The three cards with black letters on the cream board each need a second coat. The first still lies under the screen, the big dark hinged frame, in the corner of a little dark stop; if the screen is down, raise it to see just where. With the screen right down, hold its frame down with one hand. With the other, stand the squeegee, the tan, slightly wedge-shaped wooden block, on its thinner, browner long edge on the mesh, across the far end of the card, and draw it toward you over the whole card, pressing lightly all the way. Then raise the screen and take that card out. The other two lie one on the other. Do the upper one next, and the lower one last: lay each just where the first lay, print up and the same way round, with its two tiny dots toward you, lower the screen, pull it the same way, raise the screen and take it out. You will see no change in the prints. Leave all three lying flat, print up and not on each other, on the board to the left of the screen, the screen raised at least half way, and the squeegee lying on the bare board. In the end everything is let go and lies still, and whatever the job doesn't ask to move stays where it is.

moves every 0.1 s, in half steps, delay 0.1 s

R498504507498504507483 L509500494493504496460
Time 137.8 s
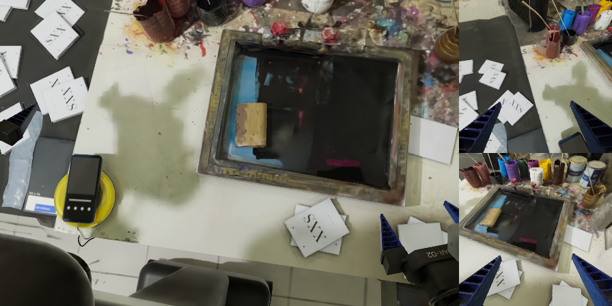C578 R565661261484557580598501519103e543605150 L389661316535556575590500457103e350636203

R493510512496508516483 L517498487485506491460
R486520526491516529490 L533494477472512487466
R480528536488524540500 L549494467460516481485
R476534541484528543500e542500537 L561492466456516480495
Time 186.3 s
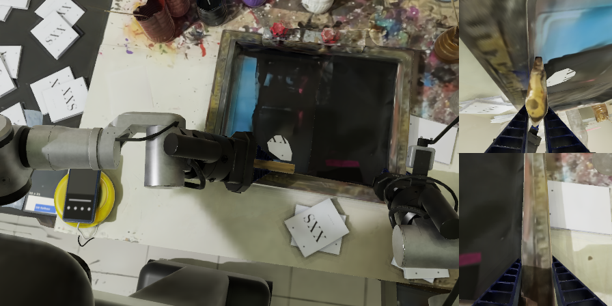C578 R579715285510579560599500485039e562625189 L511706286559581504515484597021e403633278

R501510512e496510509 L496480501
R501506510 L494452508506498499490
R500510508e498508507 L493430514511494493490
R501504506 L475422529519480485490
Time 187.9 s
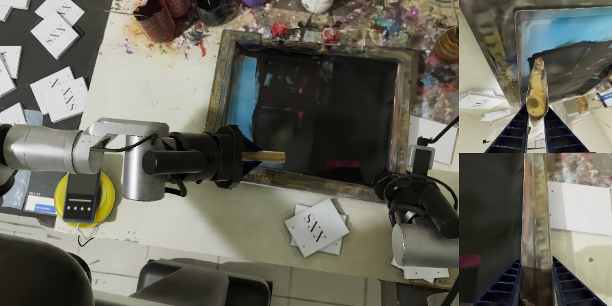C578 R579716286510579561599500484039e561625189 L505697290559579516507475597021e396632279

hold
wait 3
R500502502 L501492498500500498490
R501504506 L501486496499500496490
R501504506 L485480506504492493490
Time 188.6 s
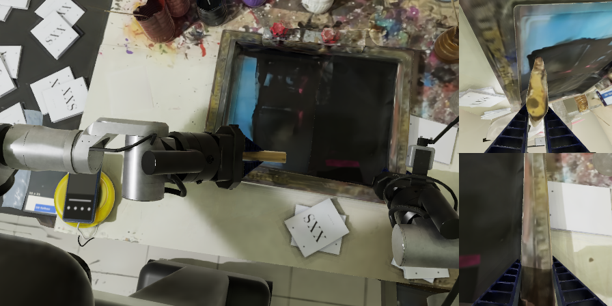C578 R579716286510579561599500484039e561625189 L506695290560578516507475597021e395632279

R500500500 L500500500500500500490
R500500500 L500500500500500500490
R500506500 L501490510505496497490
L494500501
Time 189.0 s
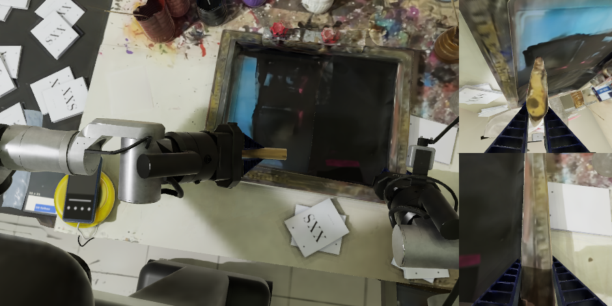C578 R579716286510579561599500485039e562625189 L505693291561577519504473596021e394633279

L497504497
L498504499
L498504499
hold
Re500500500
R500498500e500500500
Re500500498
Re500500500
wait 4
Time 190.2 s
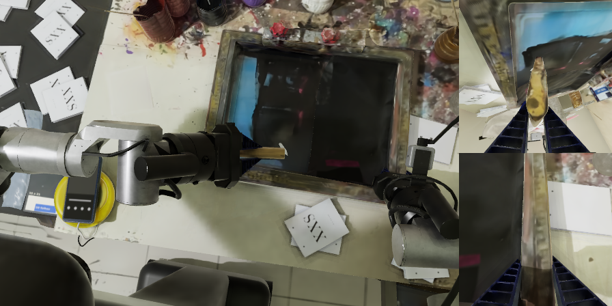C578 R579716286510579561599500485039e561625189 L505693291561576520503473596021e393633278

R501502504 L497502497498500500490
R501506506 L494502493
R501504506 L489496499500496500490
R500500500 L500500500500500500490
R500500500 L500500500500500500490
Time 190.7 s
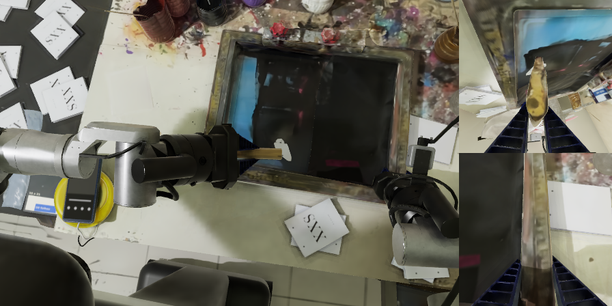C578 R579716286509579561599500484039e561625189 L503694291561577520502474596021e392633278

R500504500
L501498498
L502498500
hold
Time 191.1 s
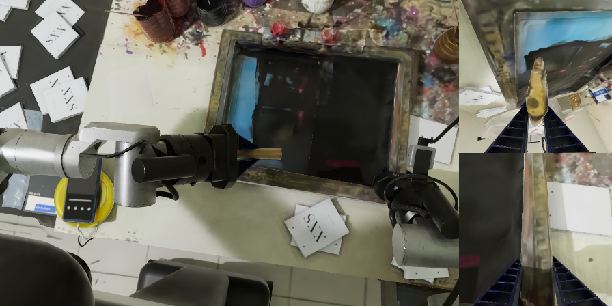C578 R579716286509579561599500484039e561625189 L503694291561577520502474596021e392633278

Re500500502
Re500500500
R500498500e500500500
Re500500500
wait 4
R500500500 L504498499
R500502502 L508498500502502500490
R501504504 L504500501
